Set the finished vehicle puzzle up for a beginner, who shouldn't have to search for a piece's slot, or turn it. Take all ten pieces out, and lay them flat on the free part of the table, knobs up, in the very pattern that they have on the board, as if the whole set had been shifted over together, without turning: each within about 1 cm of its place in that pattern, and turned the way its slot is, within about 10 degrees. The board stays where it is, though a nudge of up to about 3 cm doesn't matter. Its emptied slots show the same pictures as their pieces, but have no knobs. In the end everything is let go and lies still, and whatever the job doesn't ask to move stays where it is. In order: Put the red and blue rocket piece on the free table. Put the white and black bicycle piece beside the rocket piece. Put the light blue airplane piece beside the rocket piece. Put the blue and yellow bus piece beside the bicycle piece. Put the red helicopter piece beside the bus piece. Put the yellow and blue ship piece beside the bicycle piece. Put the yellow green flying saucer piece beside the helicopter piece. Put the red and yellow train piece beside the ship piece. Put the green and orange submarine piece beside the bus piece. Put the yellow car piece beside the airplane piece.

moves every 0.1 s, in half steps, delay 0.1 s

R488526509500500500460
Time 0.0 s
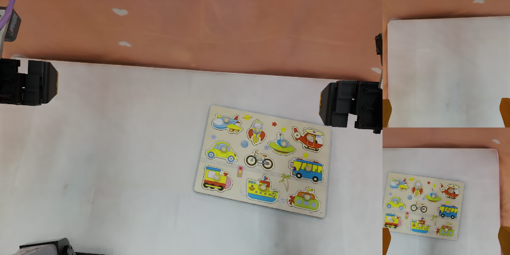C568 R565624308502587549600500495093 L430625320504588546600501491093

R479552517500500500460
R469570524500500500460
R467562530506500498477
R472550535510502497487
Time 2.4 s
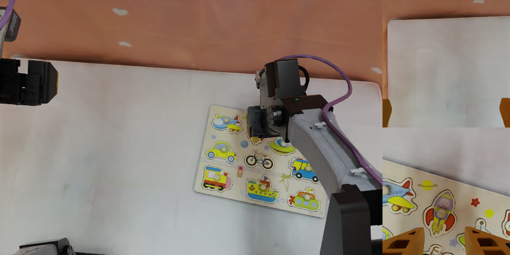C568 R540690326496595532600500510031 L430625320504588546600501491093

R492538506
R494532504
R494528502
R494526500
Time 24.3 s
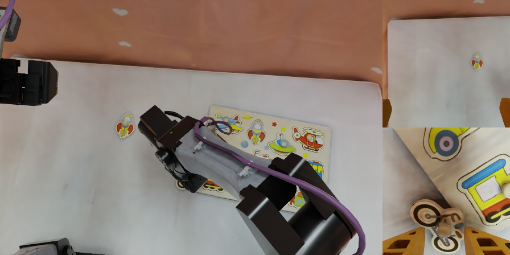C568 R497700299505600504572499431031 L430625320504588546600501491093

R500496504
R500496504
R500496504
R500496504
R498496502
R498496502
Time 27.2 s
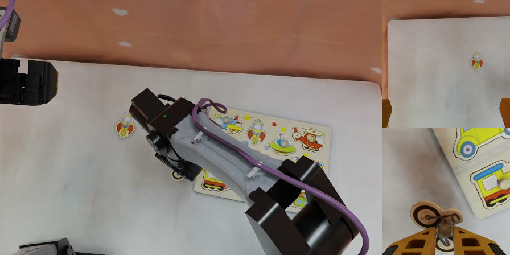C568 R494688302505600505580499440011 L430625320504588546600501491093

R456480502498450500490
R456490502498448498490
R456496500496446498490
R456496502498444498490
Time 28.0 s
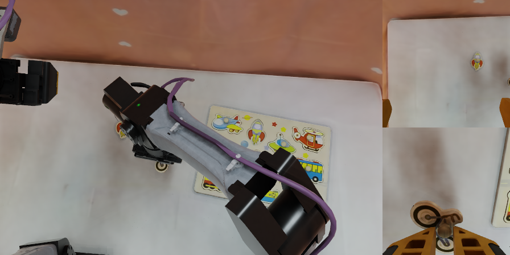C568 R483685307502600507599499483011 L430625320504588546600501491093

R450498501496438500490
R448500501496438502490
R448502501496438502490
R446502499496438502490
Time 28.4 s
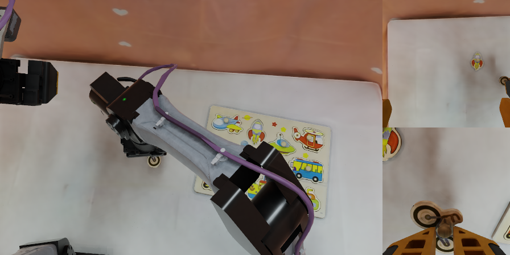C568 R477685310502600508599498510011 L430625320504588546600501491093

R446504499496438502490
R446506499494438502490
R446508499494440504490
R446510499494442504490
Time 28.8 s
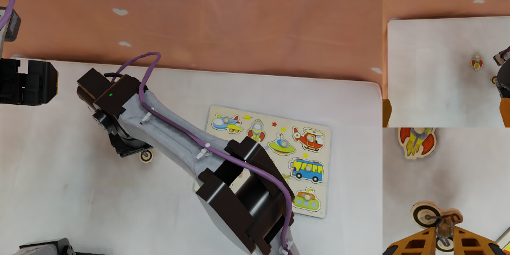C568 R471685312500600507593497536011 L430625320504588546600501491093

R446512497494444504490
R446514495496446504490
R448518495496448504490
R452524492496452502490
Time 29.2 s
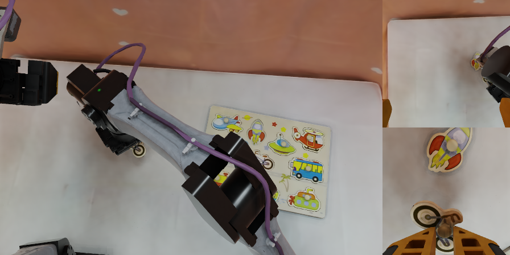C568 R465687315499600507582497558011 L430625320504588546600501491093

R452528494496456504490
R460534492494460504490
R465536490494464504490
R468526492496472506490
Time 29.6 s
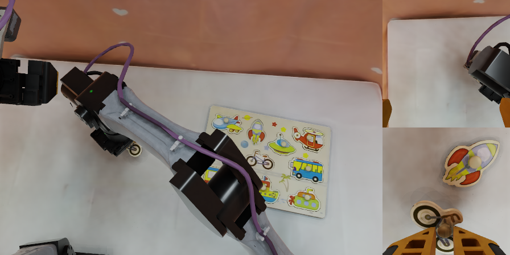C568 R462692315500600505570496572011 L430625320504588546600501491093

R468522494498480508490
R466518494501486510490
R466520494501490512490
R468524494501492512490
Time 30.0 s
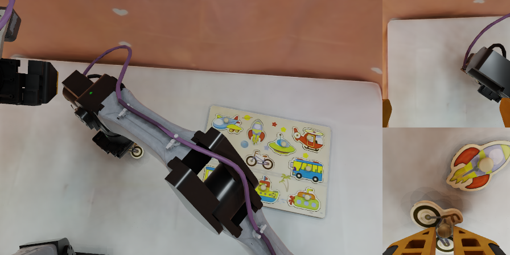C568 R462695315501600504564496577011 L430625320504588546600501491093

R470530492499492510490
R473534489498494508490
R473534489498494508490
R475530489498494508490
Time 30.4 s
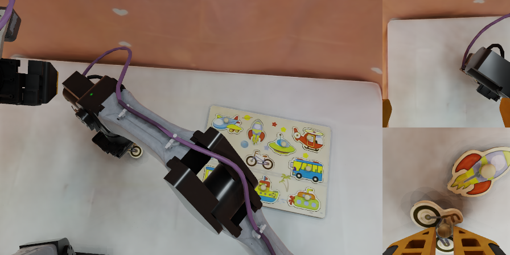C568 R462696315500600505564496577011 L430625320504588546600501491093

R475526489498494508490
R473522489498494508490
R475520489496494508490
R475520487496494508490
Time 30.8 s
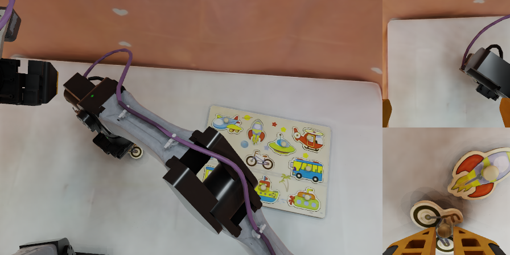C568 R462697316500600505564496577011 L430625320504588546600501491093

R475520487496494508490
R479516489498494506490
R486510493
R492504498
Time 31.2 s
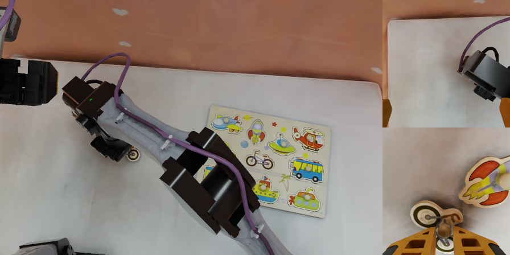C568 R459699314498600504562499579011 L430625320504588546600501491093

hold
hold
hold
R502500500500502500521
